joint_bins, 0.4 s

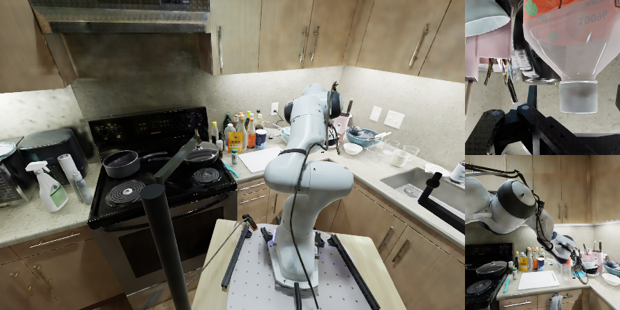R joints -3 54 -24 -75 -55 199 69, 882 -182 291, 86 -17 -48, 19 98 -2, 74. Camera -523 156 811, 85 12 -52, 13 -99 0

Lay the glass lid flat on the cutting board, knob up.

137 121 117 116 132 133 128 215
